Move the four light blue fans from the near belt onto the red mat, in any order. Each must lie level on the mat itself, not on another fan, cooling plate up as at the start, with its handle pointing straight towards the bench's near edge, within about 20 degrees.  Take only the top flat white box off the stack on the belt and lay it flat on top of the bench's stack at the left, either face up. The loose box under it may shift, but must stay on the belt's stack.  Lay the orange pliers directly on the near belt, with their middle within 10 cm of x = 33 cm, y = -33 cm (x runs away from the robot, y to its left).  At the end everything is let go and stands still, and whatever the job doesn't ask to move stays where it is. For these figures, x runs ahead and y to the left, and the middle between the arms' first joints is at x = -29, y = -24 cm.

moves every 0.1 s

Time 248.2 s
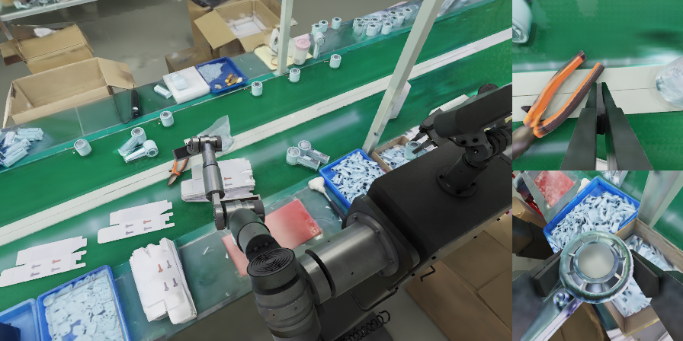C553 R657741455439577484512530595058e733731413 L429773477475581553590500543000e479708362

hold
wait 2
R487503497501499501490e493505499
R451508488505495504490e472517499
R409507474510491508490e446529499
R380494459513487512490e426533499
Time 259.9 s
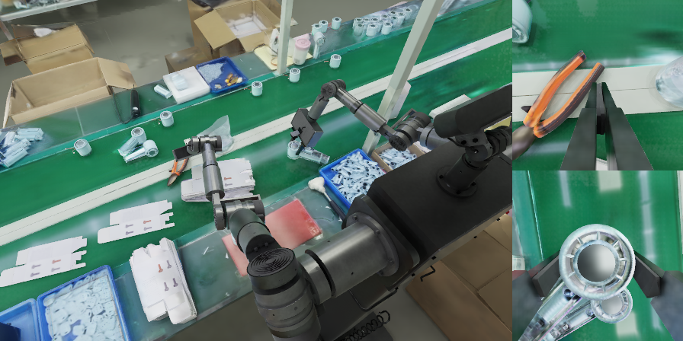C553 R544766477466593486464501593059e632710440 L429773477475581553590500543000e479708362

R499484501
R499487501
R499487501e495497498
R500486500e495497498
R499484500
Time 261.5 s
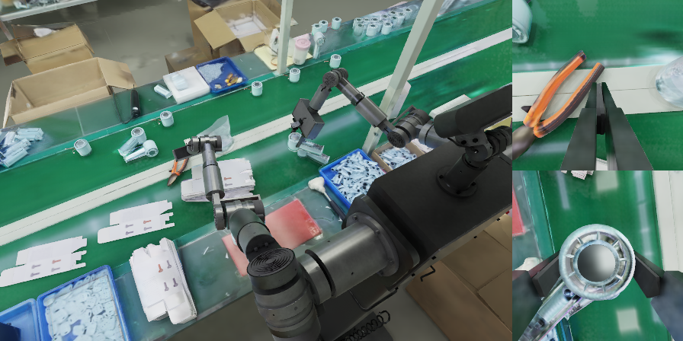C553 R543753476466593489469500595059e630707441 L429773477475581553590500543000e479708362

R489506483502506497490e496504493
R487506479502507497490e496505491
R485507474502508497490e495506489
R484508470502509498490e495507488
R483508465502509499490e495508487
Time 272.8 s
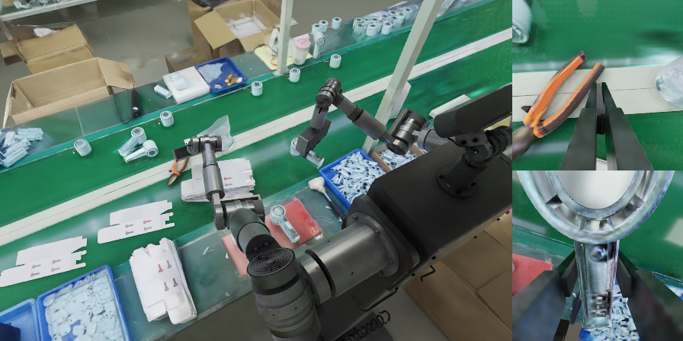C553 R555757458494600504569501572030e630712436 L429773477475581553590500543000e479708362

R478503449501507501490e490501489
R481504446500507501490e490501488
R485505445500507500490e490500488
R488506444500506500490e490500488
R491507445499506500490e490500489
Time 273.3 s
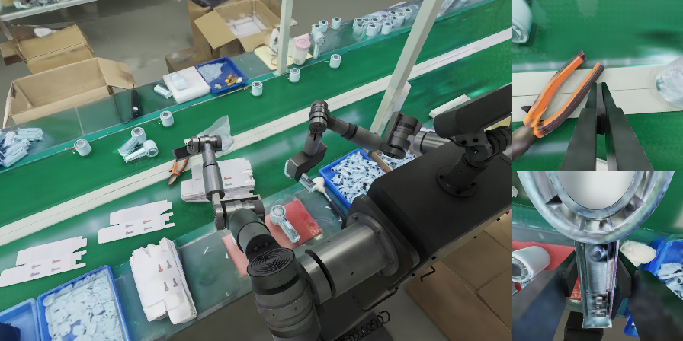C553 R546760430494600505580502561030e625713430 L429773477475581553590500543000e479708362

R495508448499507499490e491499489
R499508451500506498490e491499489
R501508455500505499490e492499490
R503507460500505499490e494500492
R505507467500504498490e494499493
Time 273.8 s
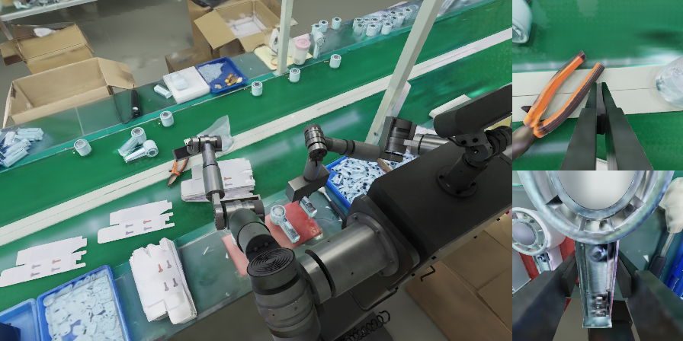C553 R547764407497600504587501550030e621712426 L429773477475581553590500543000e479708362

R505506473500503499490e495499494
R504504481500502499490e497500496
R502503489e497499497
R500501496e499499498
hold
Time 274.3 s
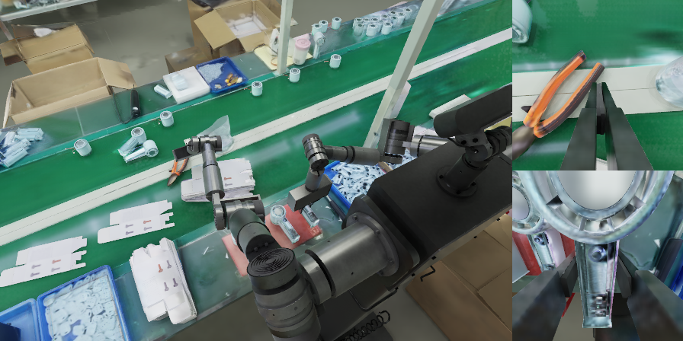C553 R548765400498600504588500548030e620713424 L429773477475581553590500543000e479708362

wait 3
R500506500
R500512500
R501515500e505515485
R501515500e506517482
R501510495
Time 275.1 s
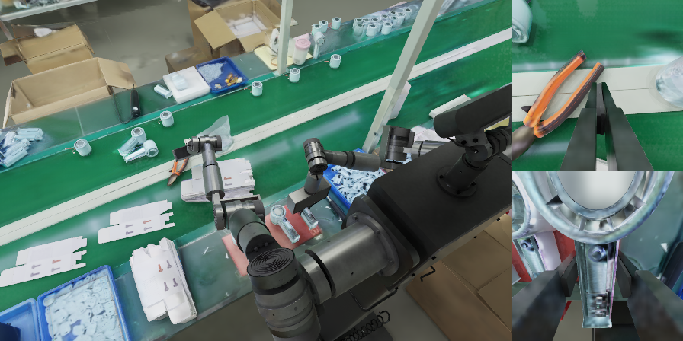C553 R548771400498600505588500548030e622717420 L429773477475581553590500543000e479708362

R501510497
R500513499
R501515500e505511488
R501515500e505511486
R501509496
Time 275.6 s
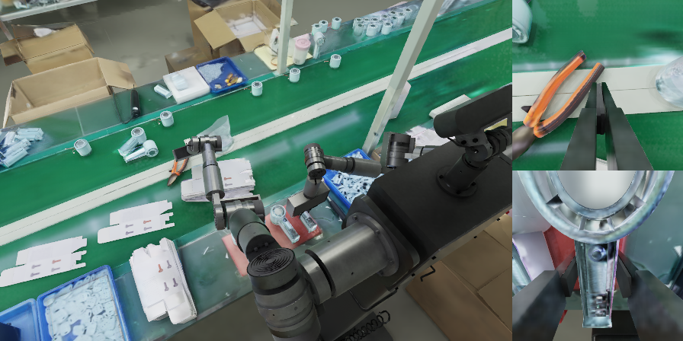C553 R548777400498600504588500548030e624721416 L429773477475581553590500543000e479708362

R501506498
R500506500
R500505500500501500516
R500502500500501500516
R500500500500500500511
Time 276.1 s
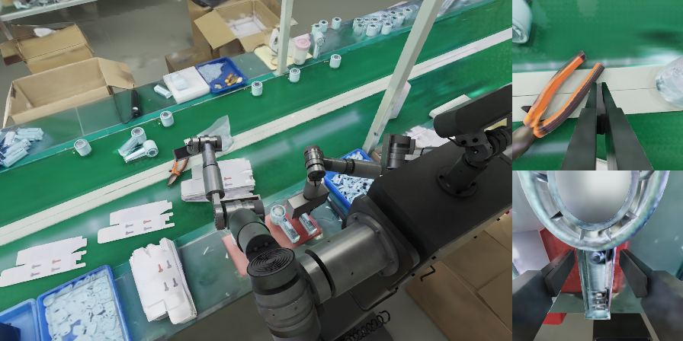C553 R548778400497600504588500548046e624721415 L429773477475581553590500543000e479708362

hold
hold
hold
R500494500
R500488500
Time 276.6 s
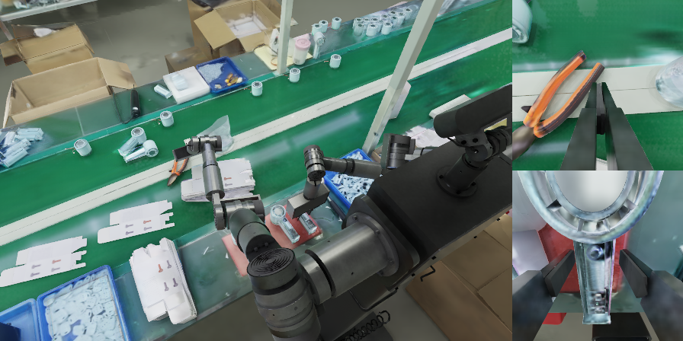C553 R548778400498600504588500548046e624721415 L429773477475581553590500543000e479708362

R500486501
R499485500e496498497
R499485500e496498496
R499485498
R500491500
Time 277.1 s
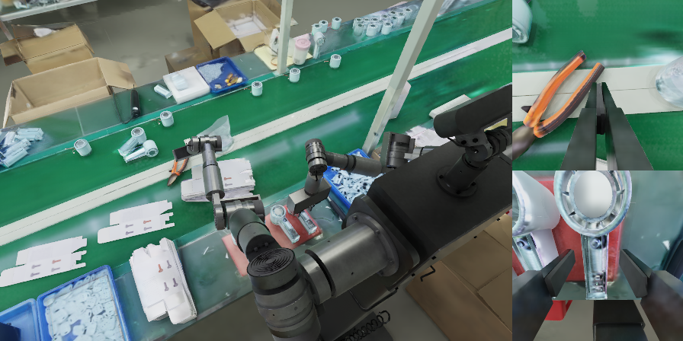C553 R548771400498600504588500547046e622720415 L429773477475581553590500543000e479708362

R499490500501500500534
R499487500500500500534
R499488500500500501516
R499494501
hold
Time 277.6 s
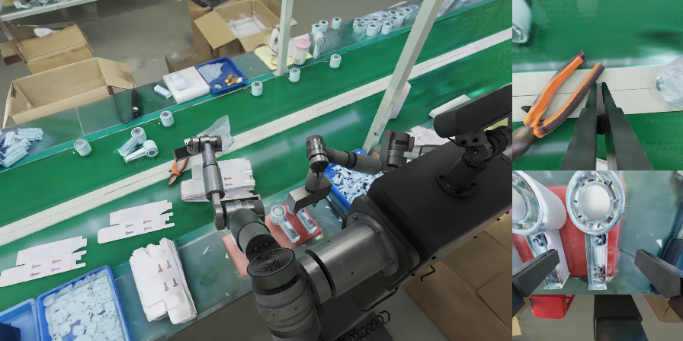C553 R548766400497600505588500547080e622718416 L429773477475581553590500543000e479708362

hold
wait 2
R504498504e502500505
R515491515499501500500e511501520
R529483528498502501500e522501537
R543478541e534500550
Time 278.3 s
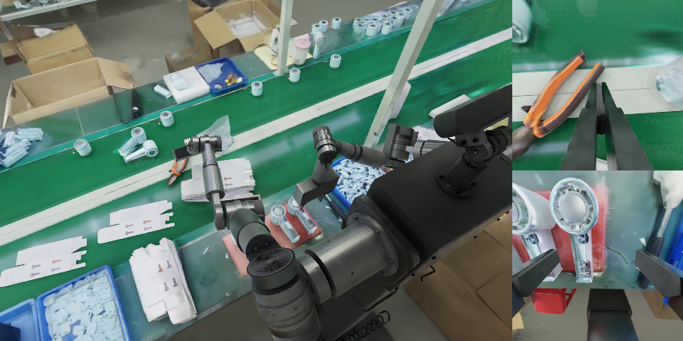C553 R556761405497600502588502547080e627718425 L429773477475581553590500543000e479708362

R555475547500501501500e542497556
R562474547e547494556
R563477542503500499500e546492549
R555482533504499499500e539491537
R535489520e526494523
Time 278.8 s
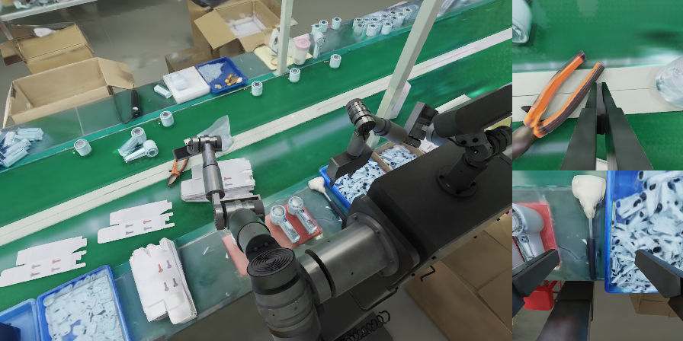C553 R585749423497600504588501548080e646715447 L429773477475581553590500543000e479708362

R515496510e511497509
R503500504
hold
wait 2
L500507501e500500500
L500522502e501497503
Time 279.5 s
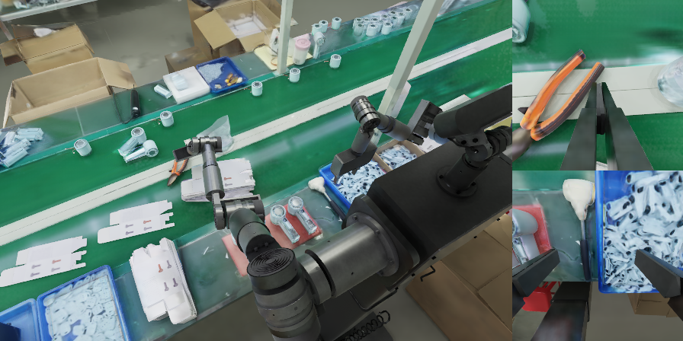C553 R587749425497600504588501547080e649715450 L428776477475581553591500543000e479708362

L500534501501500500500e501495505
L500529499e501496504
L501514498e501498502
L501502500
hold
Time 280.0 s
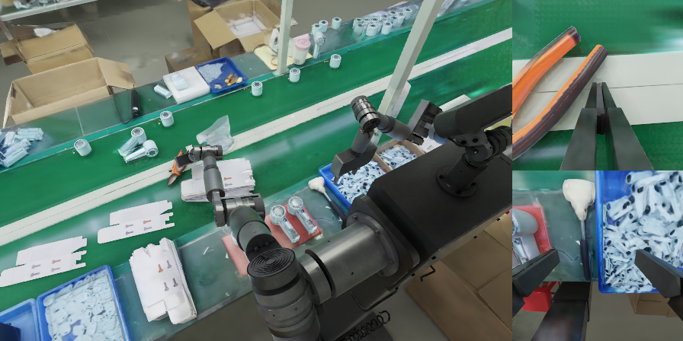C553 R587749425497600504588501547080e649715450 L428785477475580554591500542000e479706363

hold
hold
L475501493503497502500e494503495
L430500476508490505500e484507485
L419501467508488505500e481508482
L456503478503493502500e489503490
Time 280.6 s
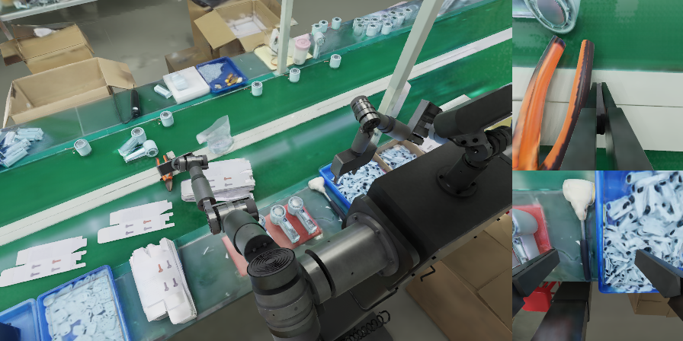C553 R587749425497600504588501547080e649715450 L406784469464573558585500552000e474708359

L489501493
hold
hold
hold
L502495501
L504489502
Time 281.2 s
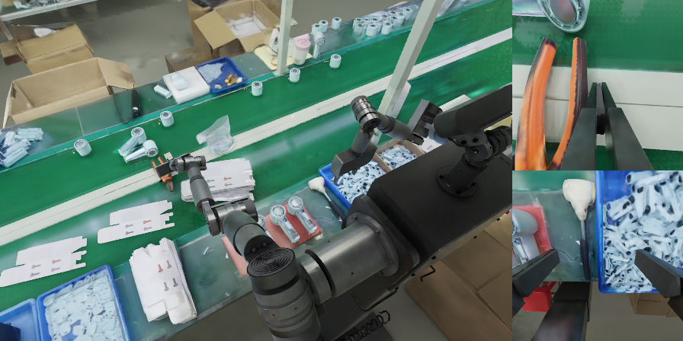C553 R587749425497600504588501547080e649715450 L405783469464574557585501553000e474709358

L503492502
L502491501
L501488500
L500485501
L500492500
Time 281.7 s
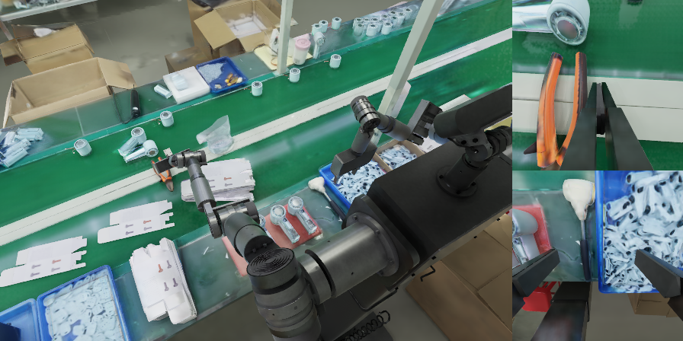C553 R587749425497600504588501547080e649715450 L406777469464574557585501553000e475711357

L500493500501500500540
L501492500500500500540
L500495500500500500540
L500498500500500500540
L500500500500500500529
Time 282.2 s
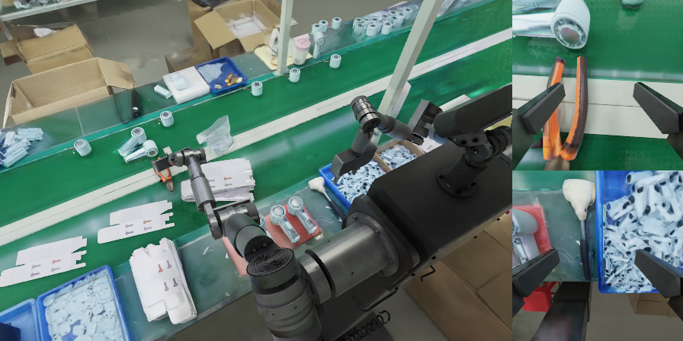C553 R587749425497600504588501547080e649715450 L406775469464574557585501553075e475712356

L500500500500500500508
hold
hold
L493503490e500505495
L481509470499498499500e500514486
L477511463499496498500e501516484
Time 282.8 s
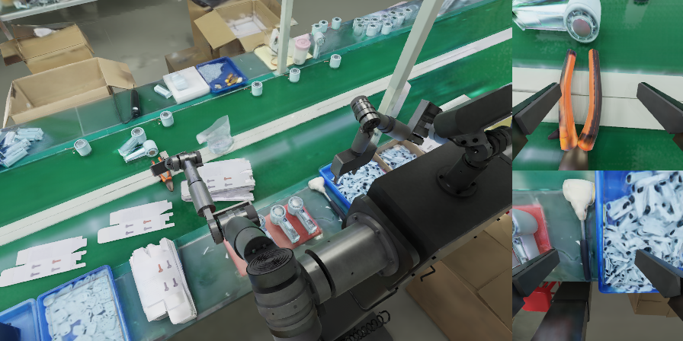C553 R587749425497600504588501547080e649715450 L402777462463574556584501554079e476714354

L487507479e500509491
L497502495
hold
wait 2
L500507500e499499500
L500521499500502500500e496498500
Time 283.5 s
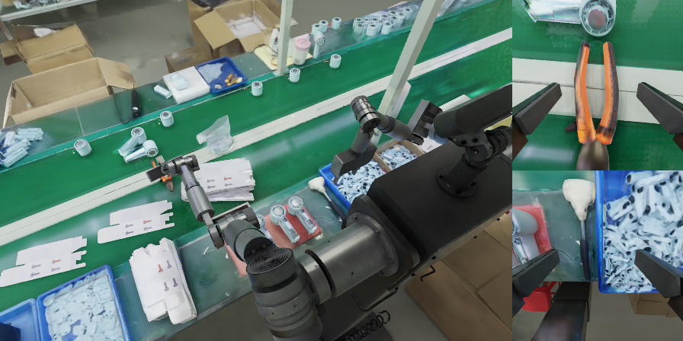C553 R587749425497600504588501547080e649715450 L399780459463574556584500555079e476716352

L500525498e496498500
L499514497e497498500
L500503499
hold
hold
hold
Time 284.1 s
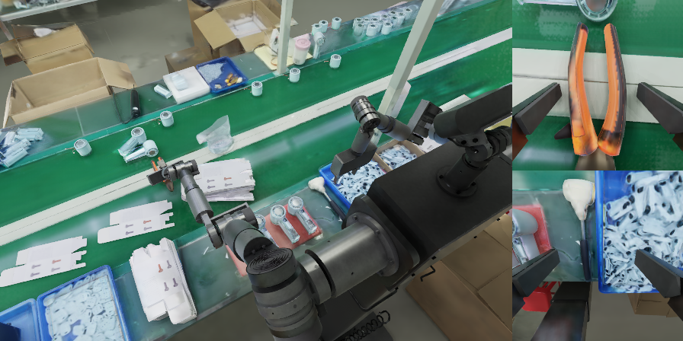C553 R587749425497600504588501547080e649715450 L399784459464574557584500554079e475716352

L500501500500500500460
L500500500500500500460
L500500499499500500460
L500500500500500500460
L500500500500500500460
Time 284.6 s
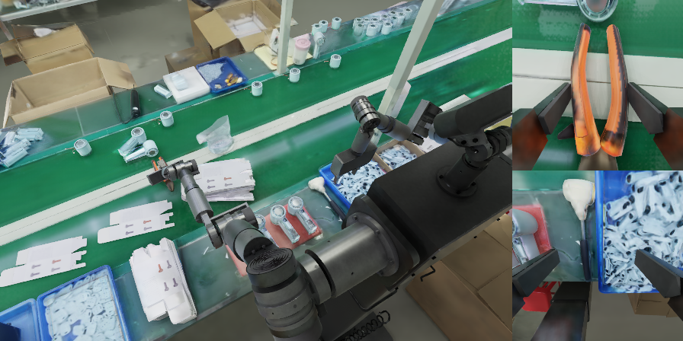C553 R587749425497600504588501547080e649715450 L399784459464574556584500554056e475716352

L500501500500500500460
hold
hold
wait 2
L498490501e499499500
L496466503e498498501
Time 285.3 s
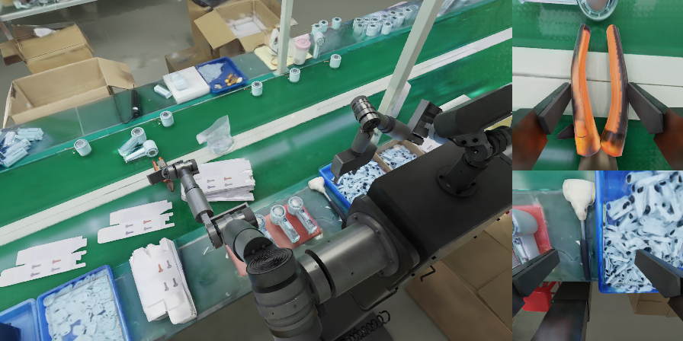C553 R587749425497600504588501547080e649715450 L400783458465576555584500554056e474716352

L495440504e497497501
L498423504e495495502
L501427500e495496501
L502450499e497497501
L500478501e498498501
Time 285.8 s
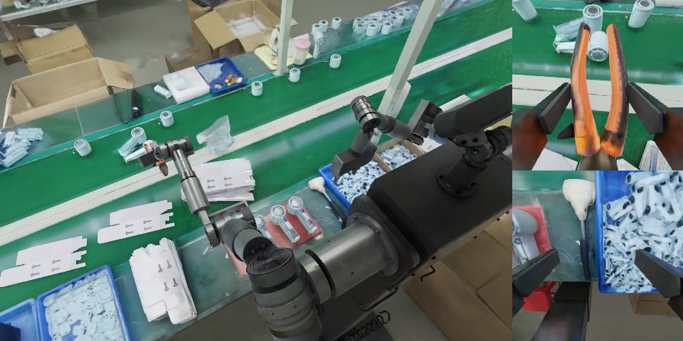C553 R587749425497600504588501547080e649715450 L399754458464575555584500554056e473714352

L499494501
hold
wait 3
L504498505500501501490e500499501
L515493515501505501490e500498502
L532488529502510502490e500497504
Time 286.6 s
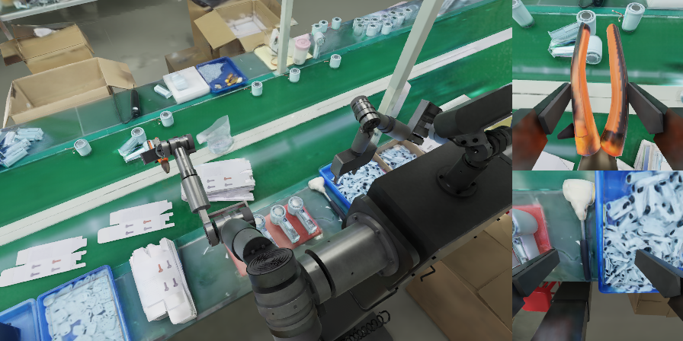C553 R587749425497600504588501547080e649715450 L404752462466574558587500550056e473714353

L549483541503514503490e500496506
L567481548503518503490e501494507
L583481551504522503490e501493509
L598483549503524503490e502493510
L612489542502526503490e503492511
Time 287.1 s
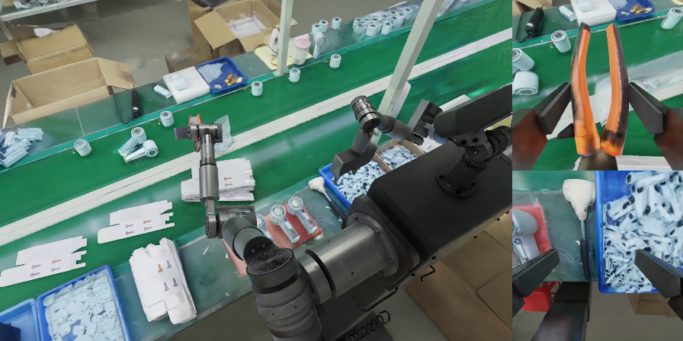C553 R587749425497600504588501547080e649715450 L445744486487569571599502515056e473711357

L622495533502528502490e504492511
L626503520500528502490e505492511
L626510506498527502490e506492511
L622516493497526501490e507493511
L613520482497524500490e507494509
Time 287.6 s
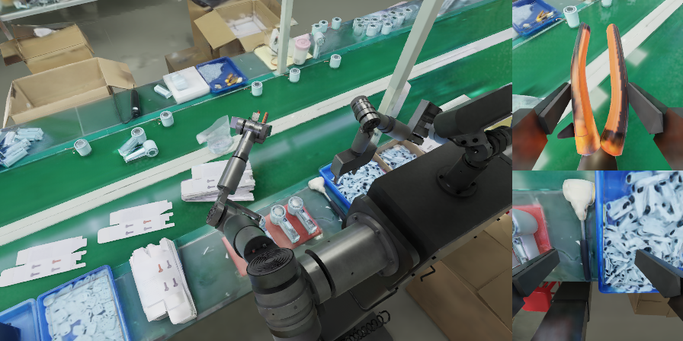C553 R587749425497600504588501547080e649715450 L509748491521571568594503467056e476707362

L599523474496522500490e506495508
L583524470495519501490e506495507
L565521471496515501490e506496506
L547516476497511500490e504498504
L527510485498507500490e503498503
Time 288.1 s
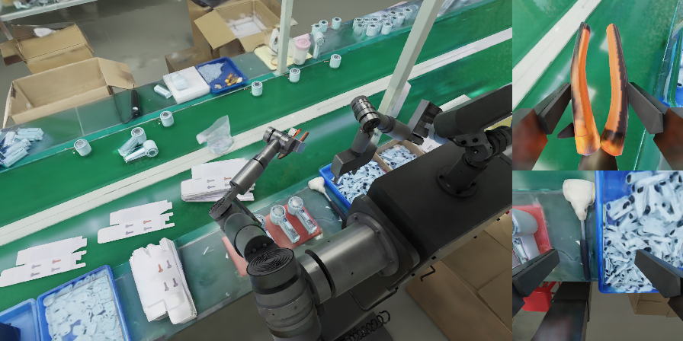C553 R587749425497600504588501547080e649715450 L544758478539575554581500442056e478705365

L510504495e501499501
hold
hold
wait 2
L500516502e506507498
L500553504e519521494
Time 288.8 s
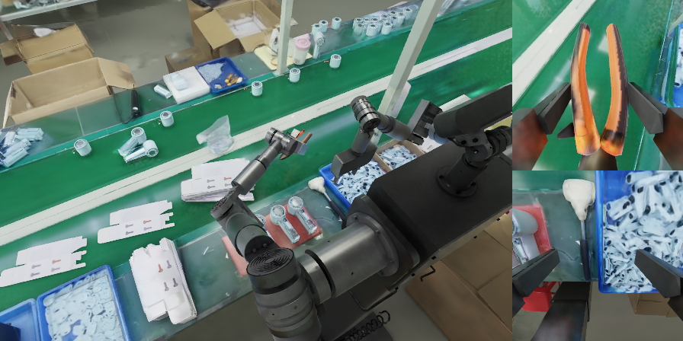C553 R587749425497600504588501547080e649715450 L546763478540574554580501440056e480706365

L501584499e530531489
L502576492e526527489
L504537493e513513495
L503508498
hold
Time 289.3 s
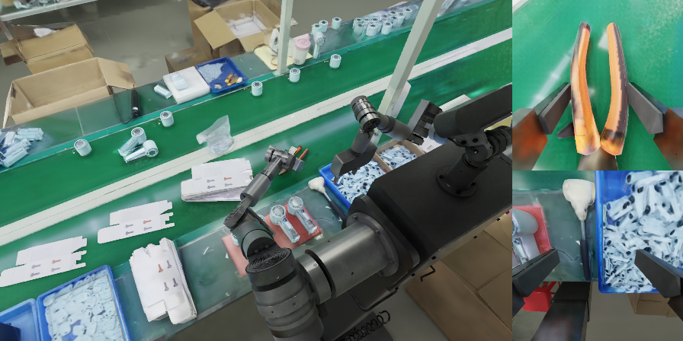C553 R587749425497600504588501547080e649715450 L546785477540575553580500440056e488715362

hold
hold
L500501499500500500522
L500501500500500500522
L499500500500500500515
hold
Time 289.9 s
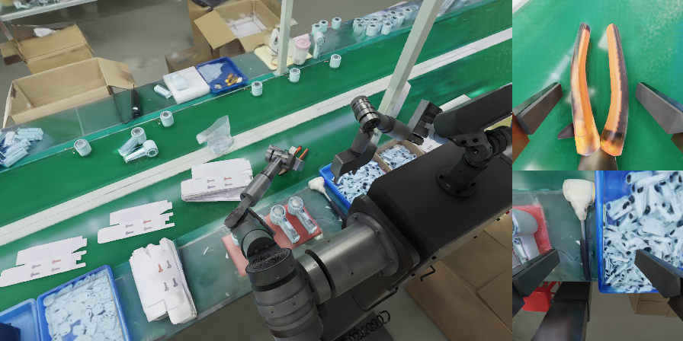C553 R587749425497600504588501547080e649715450 L546785477540575553580500440077e488715362

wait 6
L500494499e497500499
L498476497e489498497
L494455493499500499500e480496495
L489441488e474494493
L486438485e472493491
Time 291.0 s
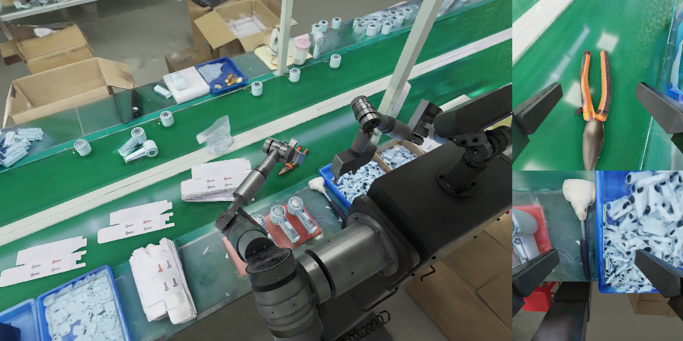C553 R587749425497600504588501547080e649715450 L544767473541575552580498440077e481713360

L485446485502500501500e475494492
L489464489e483495494
L495485495e492498497
L498497499
hold
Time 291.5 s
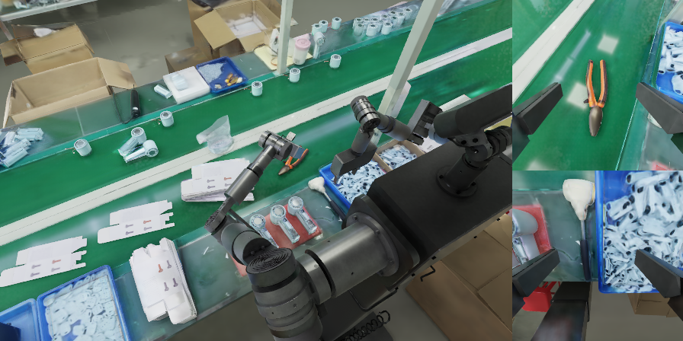C553 R587749425497600504588501547080e649715450 L541754469540574553580500440077e475712358

hold
hold
hold
hold
hold
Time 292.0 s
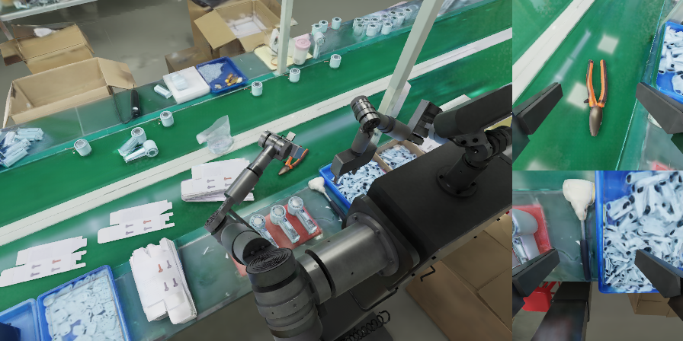C553 R587749425497600504588501547080e649715450 L541754469540574553580500440077e475712358

hold
hold
hold
hold
hold
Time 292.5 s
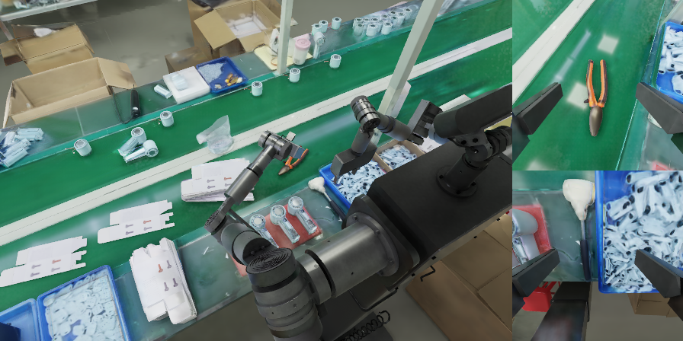C553 R587749425497600504588501547080e649715450 L541754469540574553580500440077e475712358

done
